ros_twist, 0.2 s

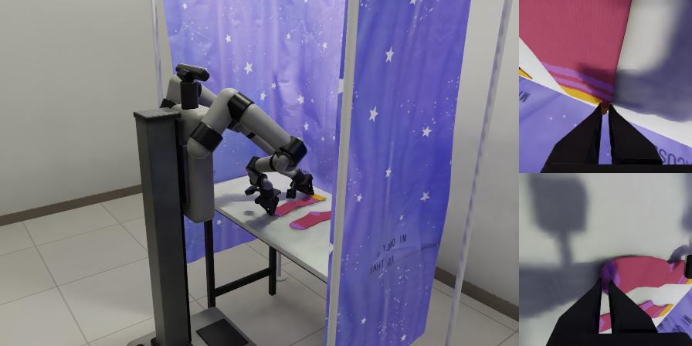R 312 -49 15, 28 7 -96, 92 25 29, 10. L 587 13 17, 58 -23 -78, -10 93 -35, 9. Camera -733 -1428 823, 55 76 -34, 81 -58 0

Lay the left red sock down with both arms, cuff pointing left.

right_twist: {linear: {x: -0.007, y: -0.005, z: 0.126}, angular: {x: 0.01, y: 0.01, z: 0.01}}
right_gripper: {position: 0.000}
left_twist: {linear: {x: -0.022, y: -0.008, z: 0.106}, angular: {x: -0.01, y: 0.01, z: 0.00}}
left_gripper: {position: 0.000}
